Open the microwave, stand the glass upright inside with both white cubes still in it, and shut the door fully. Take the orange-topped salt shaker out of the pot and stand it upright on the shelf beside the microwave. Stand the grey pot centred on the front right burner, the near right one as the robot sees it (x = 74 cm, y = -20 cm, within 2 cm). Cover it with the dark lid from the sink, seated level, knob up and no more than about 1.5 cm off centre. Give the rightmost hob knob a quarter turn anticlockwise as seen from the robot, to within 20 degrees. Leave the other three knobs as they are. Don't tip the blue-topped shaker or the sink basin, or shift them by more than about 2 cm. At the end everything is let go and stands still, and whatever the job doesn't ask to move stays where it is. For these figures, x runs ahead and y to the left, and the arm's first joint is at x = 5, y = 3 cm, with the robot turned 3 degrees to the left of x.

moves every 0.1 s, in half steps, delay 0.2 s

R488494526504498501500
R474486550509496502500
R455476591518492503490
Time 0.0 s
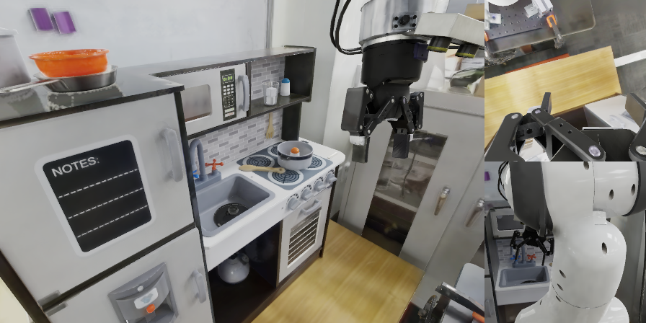C529 R547552331495595468411481458090e630465268

R439468625522490504490
R429464645525488504486
R423462655525486504495
R424462661524486501489
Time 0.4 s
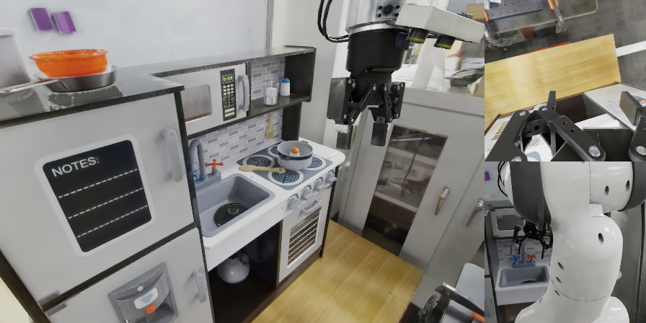C529 R540548344493597478413483453079e625465273

R423462663524486501494
R423462663526486502488
R423462663526486502492
R423462663526486502488
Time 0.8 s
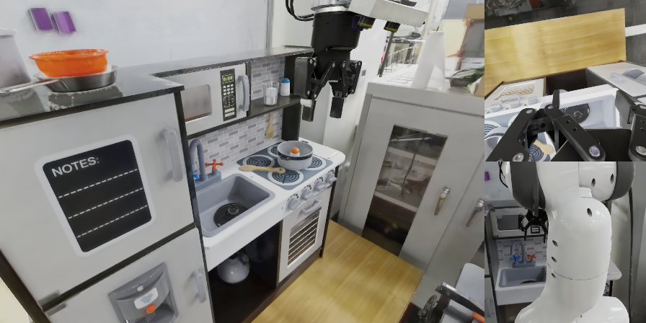C529 R529543365491599490417487446068e616464283

R423460663526486502494
R424462658526486502490
R426464655525486504494
R434468638522488501491
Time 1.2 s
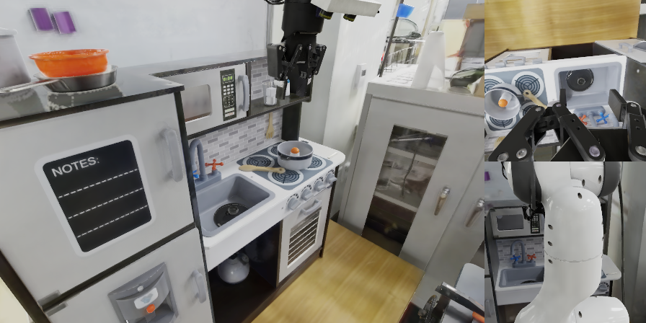C529 R518537386489599503420493440056e606466294

R442472624519490502500
R455478601516492499500
R464482583513492500500
R477488556510494500500
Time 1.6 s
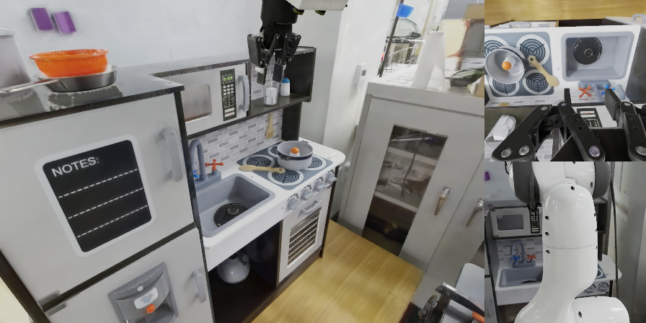C529 R510533402487598512423497436047e598470304

R488492539506496499500
R496494525506496499500
R501494518
R503496515
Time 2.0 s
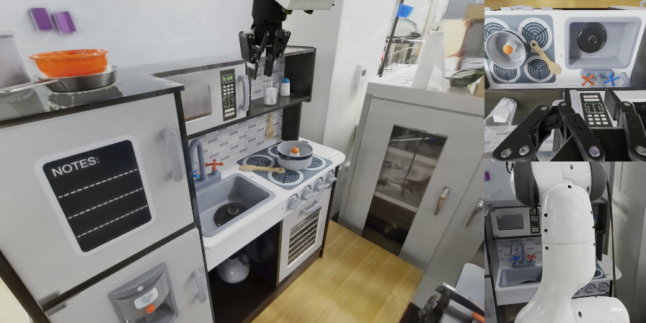C529 R506532408486598514424498435047e595473308

R503496515
R502498514
R500500510
R498502506
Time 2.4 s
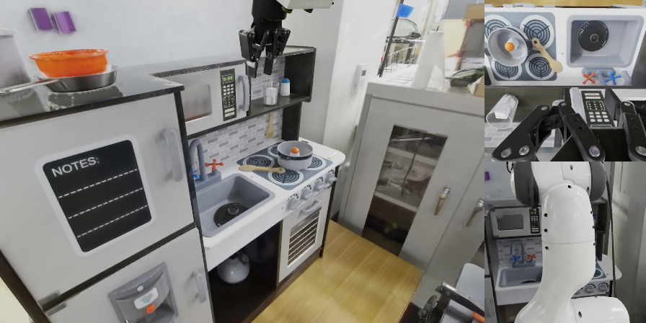C529 R507531409486598516425500434047e595473308

hold
hold
hold
hold
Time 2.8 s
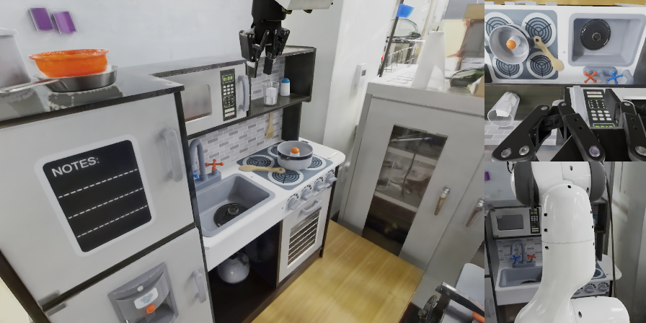C529 R507531410486598516425500434047e594473309

hold
R493506510
R485514519
R472526536
R462534549
R458536554
R458536554
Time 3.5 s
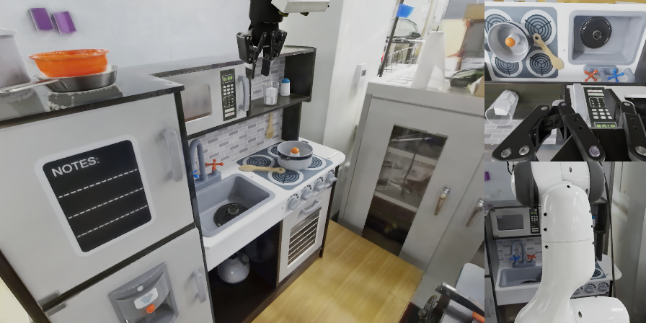C529 R503534414486598516425500434047e591476312

R467526546
R475516536
R484506523
R493500512
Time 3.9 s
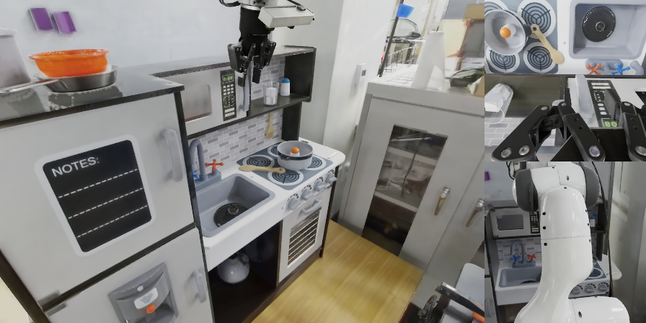C529 R499539419486598516425500434047e587480317

R498496503498500499460
R501496498497500498460
R504498498497500498460
R505500496497500498465
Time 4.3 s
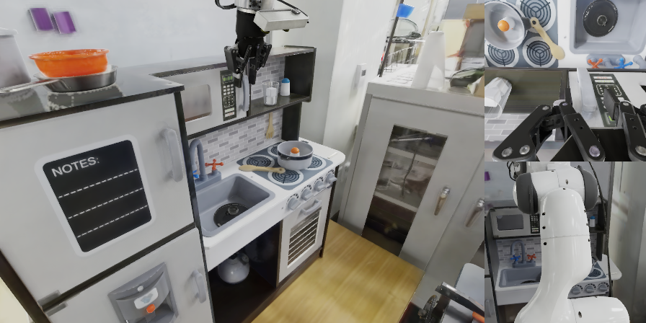C529 R497539421485597517425500434035e585482319

R505500496497500498475
R504500495498500499483
R504500495498500499483
R504500495498500499483
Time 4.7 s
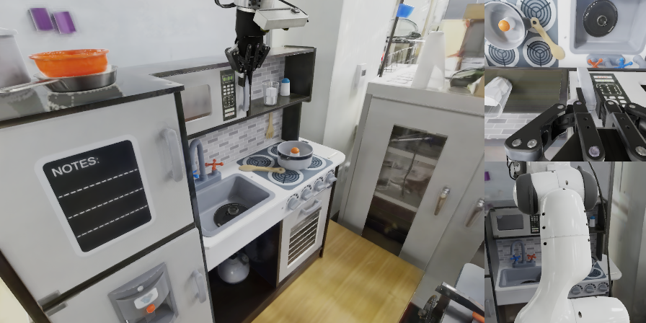C529 R498539421486598516425500434017e585483319

R504500495
R502500497
R502500497
hold
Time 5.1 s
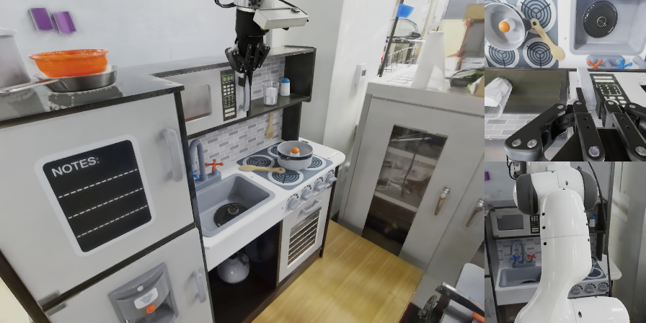C529 R498539421487598516425500434018e585483319

R512500481500508500490
R521500466500516500490
R535502438500528500490
R548502415500538500490
R546502414502538501490
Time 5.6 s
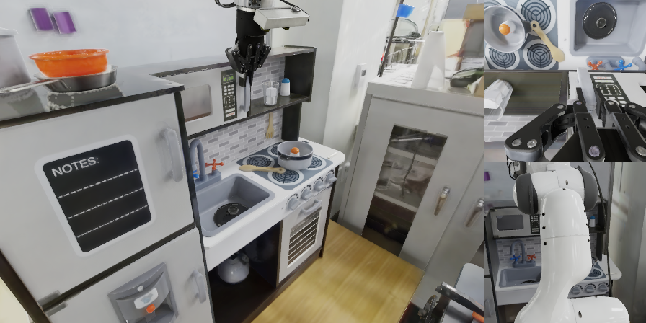C529 R499539419488598515423500437018e586481317

R543502405503542502490
R538502398505542504490
R532500406506538505490
R527500402508538503490
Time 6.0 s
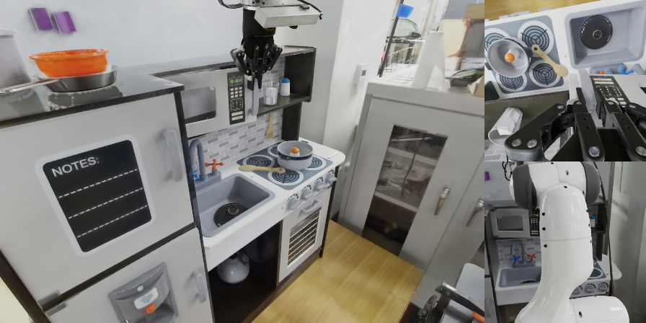C529 R505539407493599515411501455018e592474309

R522500396508540503490
R518500405508536503490
R511500400508538506490
R507500396508538506490
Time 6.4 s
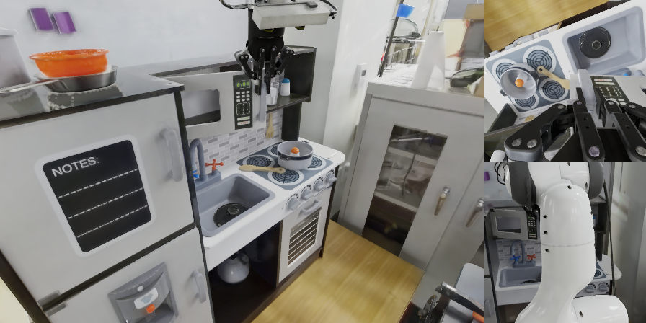C529 R508539396497599517404502471018e597470302

R504500407508534506490
R496500401508536506490
R492500395506538505490
R489500403506534505490
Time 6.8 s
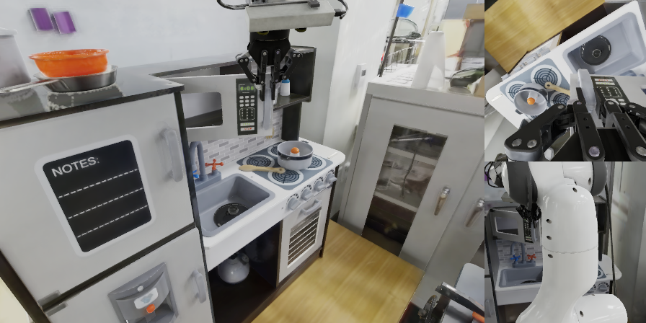C529 R509539384500598518401502489018e601467295

R481500400506536505490
R477500396505538504490
R476500406505534504490
R468500404505534504490
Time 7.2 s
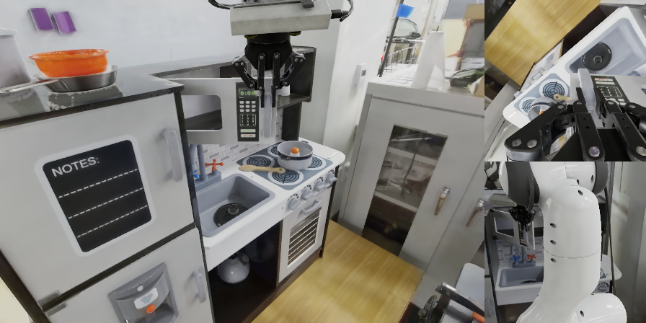C529 R508540372504598518400502508018e603466291

R462500402505536504490
R463500411505532504490
R456500410505534504490
R448500410503536502490
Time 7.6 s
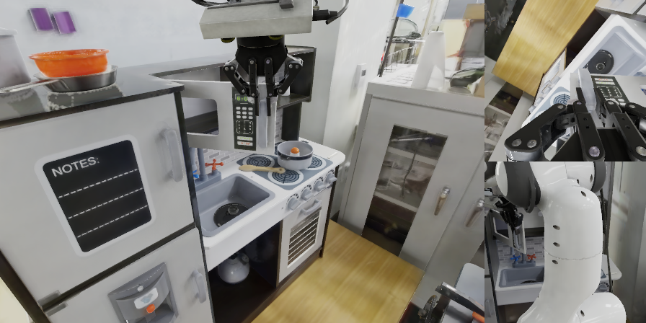C529 R504540360507598518404502526018e603466289

R451500419503532502490
R446500423502534501490
R445500430502532501490
R447500434500530500490
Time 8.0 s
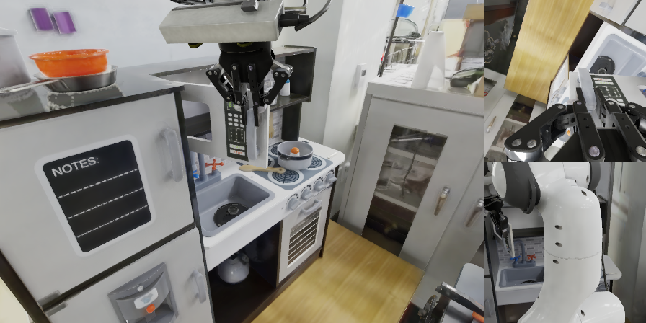C529 R498540350509598518409500542018e601466288

R455500447500524500490
R459500455500520500490
R462500461500516500490
R464500465500514500490
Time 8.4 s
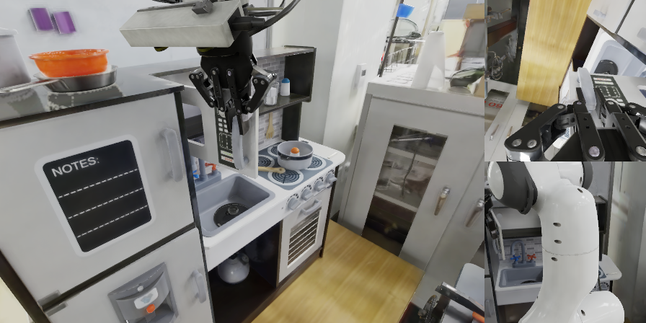C529 R493540343511598517416500554018e597467289

R467500467500512500490
R468500470500510500490
R472500474500508500490
R472500474502508501490
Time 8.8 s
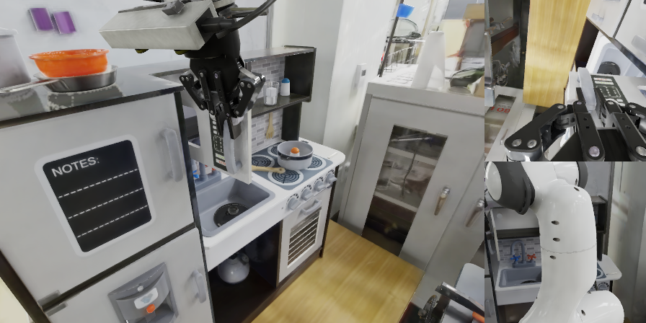C529 R490540340513598516420501560018e595468289

R472500474502508501490
R471500475502508501490
R474500478502506501490
R479500481
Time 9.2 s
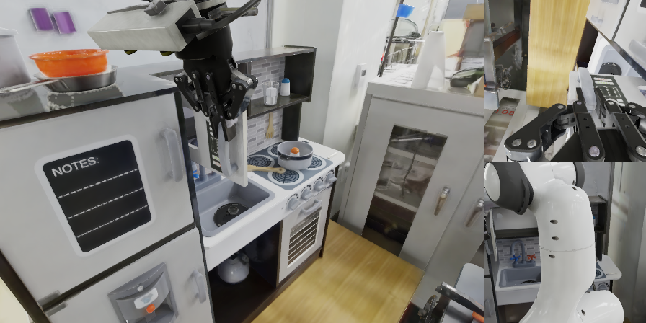C529 R488540338514598516422501563018e593469290

R482500484
R484500485
R484500485
R484500485
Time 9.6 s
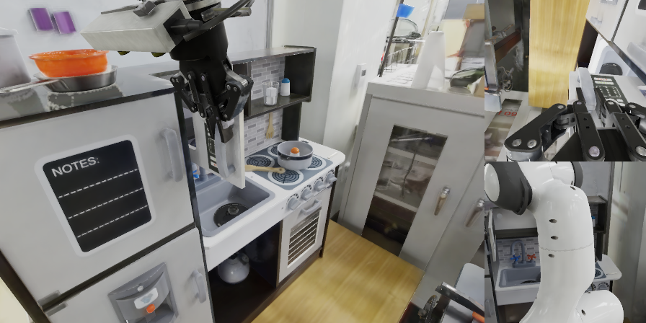C529 R488540338514598516423501564018e592469290

R485500486
R487500487
R490500490
R493500492
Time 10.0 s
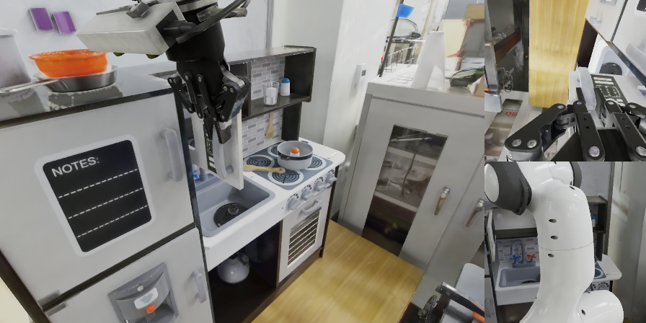C529 R486540337514598516424500565018e591470290

R496500495
hold
hold
hold
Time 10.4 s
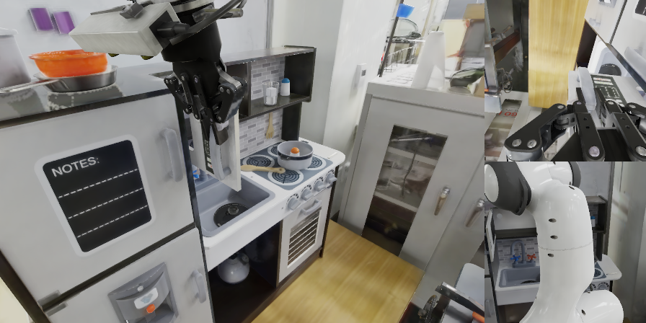C529 R486540336514598516423500564018e591470290

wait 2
R501500498499500502519
R501500498499500502519
R501500498499500502519
R502500504499500502511
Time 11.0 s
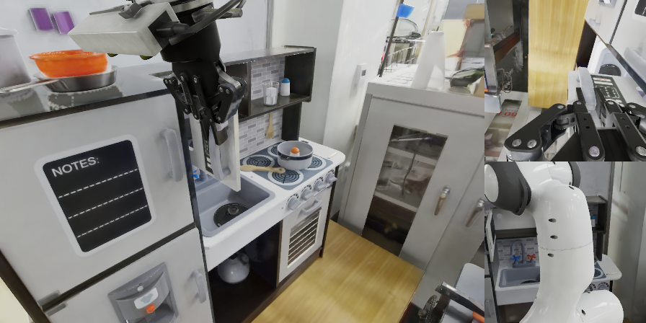C529 R485540335514598516423500564025e591470290

R506500512
R507500513
R506500512
R505500509
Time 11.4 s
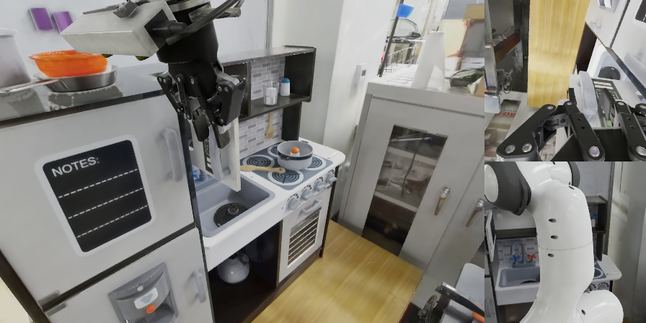C529 R485540334514598516422500563036e591470290

R504502505
hold
hold
hold
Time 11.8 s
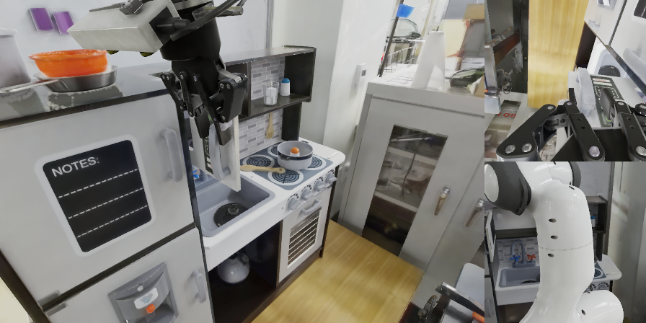C529 R485540336513598516423500564036e591470290

R501480496
R498458493
R494412498
R494374501500496500500
R511382541502482504507
R528406582505468509507
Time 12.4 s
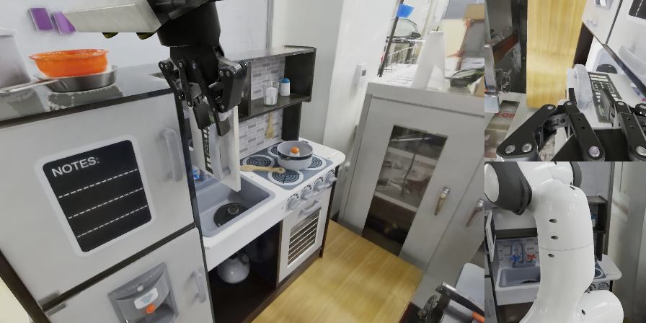C529 R485532336511598517422498563036e592469290

R548448621507458510512
R559476644509454512506
R566498647509450515511
R568508641509450515506
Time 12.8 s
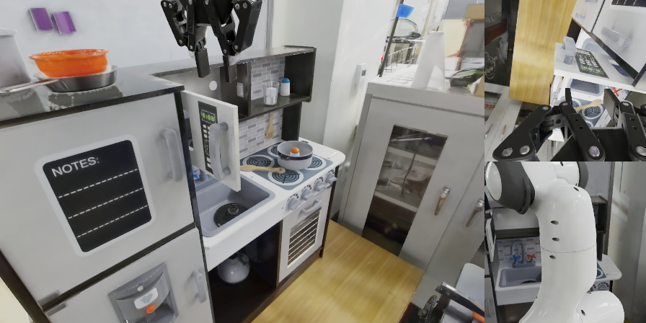C529 R489519351501598521412491547049e597468290

R570510635511448516510
R568508631511448516505
R568514628517452513510
R566520627524458511506
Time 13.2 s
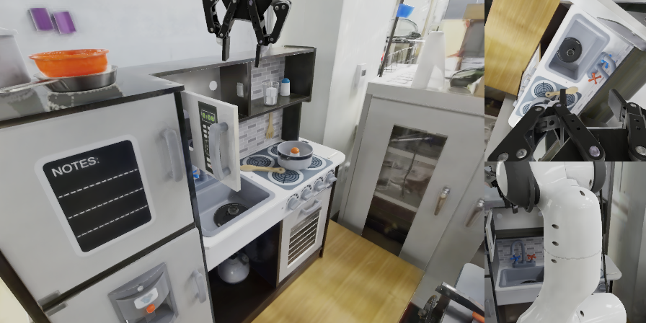C529 R498519375486596524405481523061e605466290

R563534624534464508510
R561544620541468506506
R562552619545472504509
R565554618548474504505
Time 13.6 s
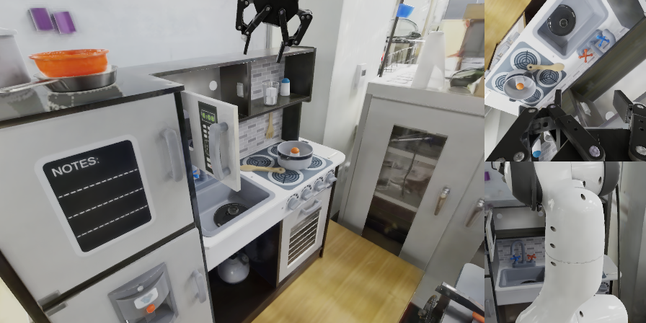C529 R508521398474590535404472501071e610465290

R564554617550474501508
R560554615552472497500
R548560605550472491500
R534566597549472485500
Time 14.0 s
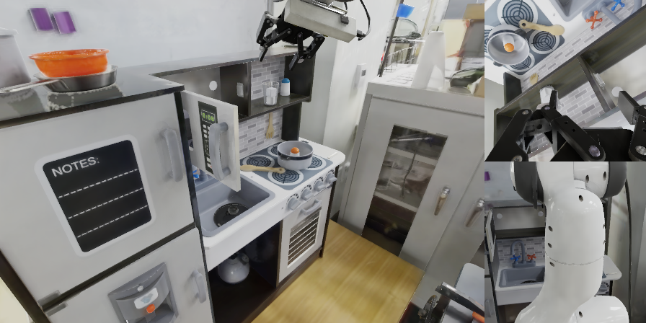C529 R519528418465577552407469482079e611465292

R519572590547472481500
R510574586549470479500
R505572579544472479500
R501568574541474479500
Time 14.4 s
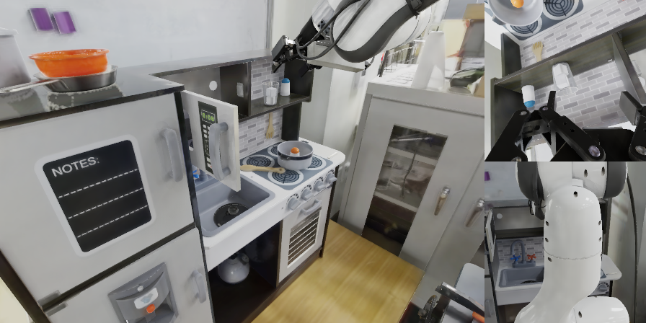C529 R526537432461564566408481465079e608467298

R495554559532480482500
R489542547525482484500
R481526528515486487500
R475512516509490492500
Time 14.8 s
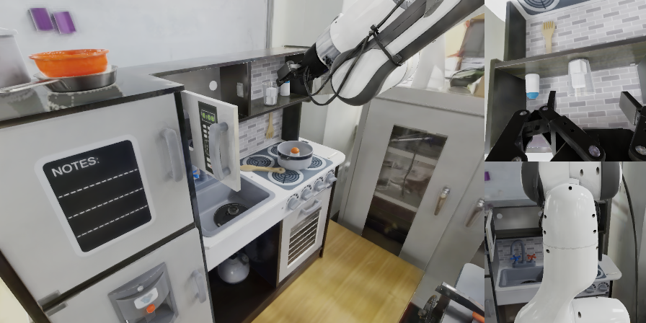C529 R530545441459554573411495455079e603470306

R473504512505492494500
R473502509504494495500
R474504510502494494500
R475504509502494494500
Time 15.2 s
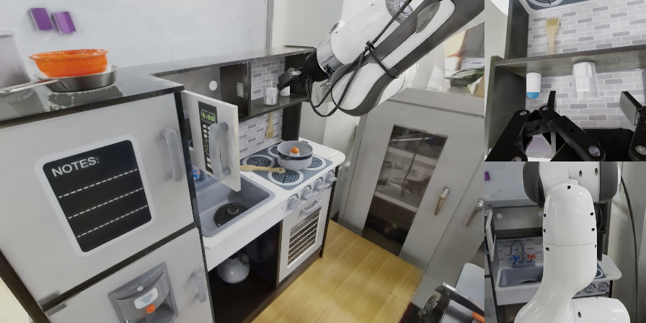C529 R530546442459553574412497453079e602471309

R477506507502496494500
R482508507
R488506503
R496504502
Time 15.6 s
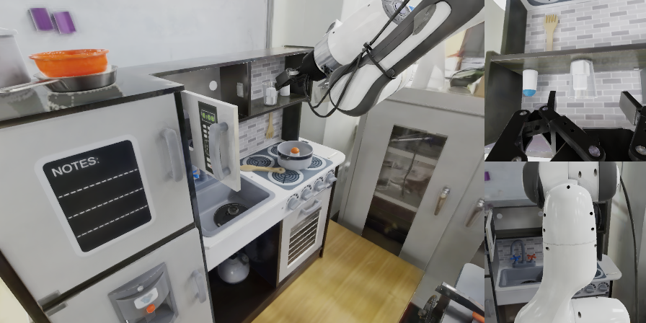C529 R528546443458552574413500451079e601472310

hold
R507500500
R507500498
R502500497
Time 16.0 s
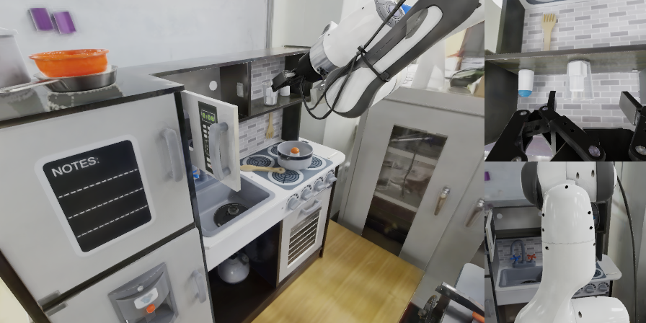C529 R527547444458552574413501451079e599472310

R501498496
R501498496
R501498496
R502498497
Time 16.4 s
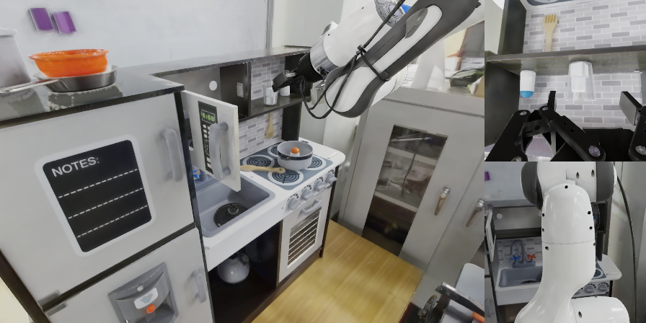C529 R527547444459553574413501451079e599472310

R502496497
R502496497
R502498497
R501500496
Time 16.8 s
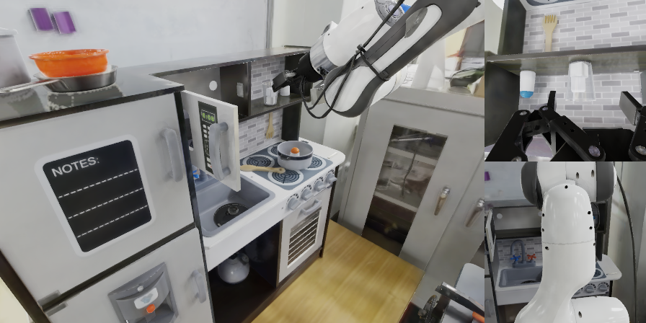C529 R527547444459553574413501451079e599472310

R501502496
R501502496
R501502496
R493510512
R485516526
R472524546
R464528563
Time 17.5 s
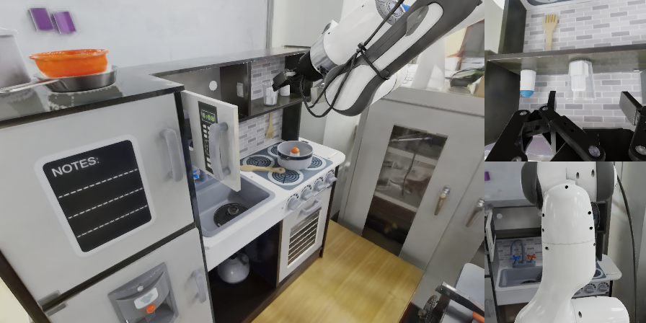C529 R527547444459554574413501451079e599473311

R462530572
R469526567
R471522561
R473518555
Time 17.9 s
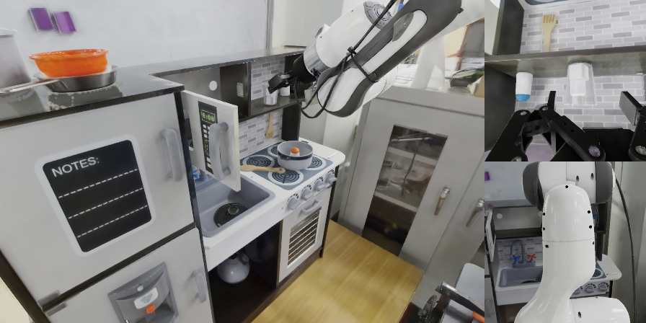C529 R523550449459554574413501451079e597475315

R475516549
R479514544
R481514541
R485512536
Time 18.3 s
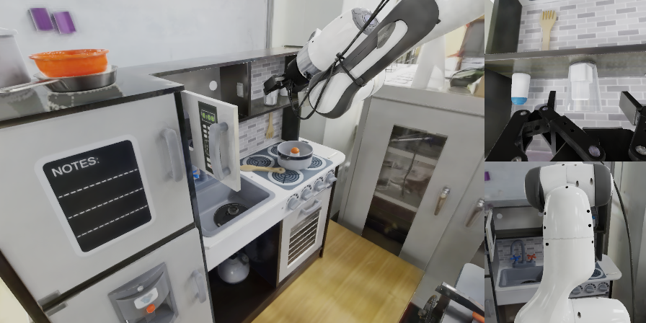C529 R521552453459554574413502451079e595478319

R484514533
R484514533
R484514533
R487514530
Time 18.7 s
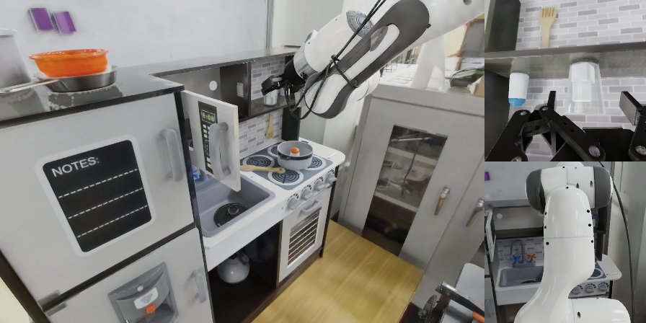C529 R520552455459554574413502451079e594480321

R489512527
R492510524
R493508520
R493508520
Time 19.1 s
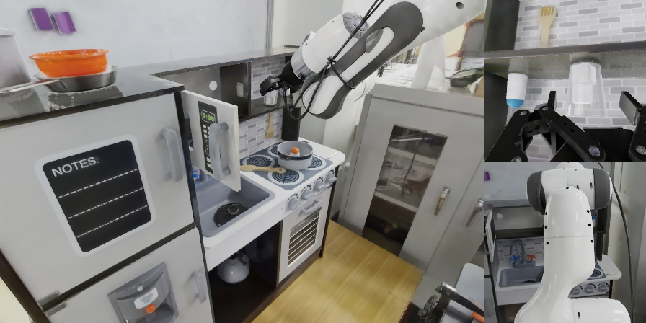C529 R519553457459554574413502451079e593481322

R494508518
R495508516
R496508512
R497504508
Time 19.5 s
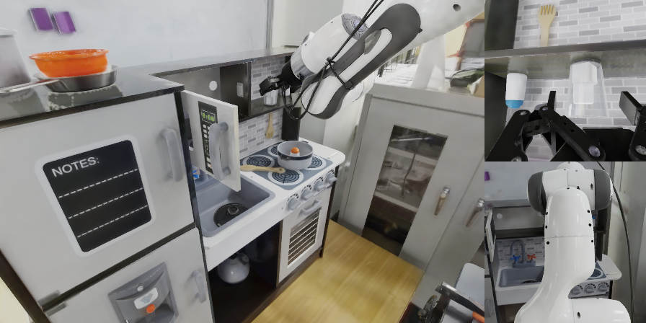C529 R519554458459554574413501451079e593482323

R496500502
R497496498
R498496496
R501496496
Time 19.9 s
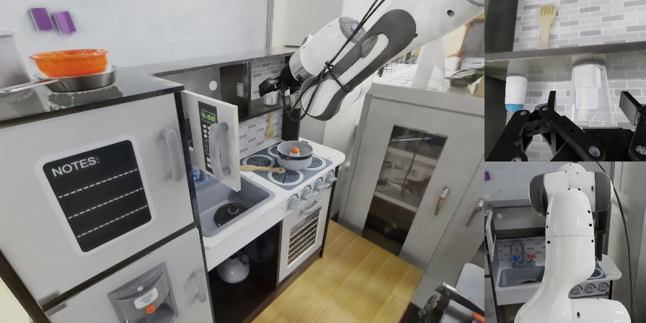C529 R518554460459553574413500451079e593483325

R501498496
R501498496
R501498496
R501498496
R501498496
R501498496
R501498496
R502500497
R502500497
R502500497
R502500497
R502500497
R502500497500500500460
R502500497500500500460
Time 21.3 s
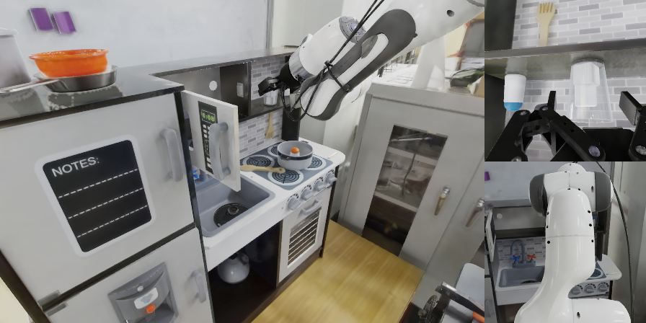C529 R518554460459553574413500451078e593483325

R502500497500500500460
R502500497500500500460
R501500498500500500460
R501500498500500500460
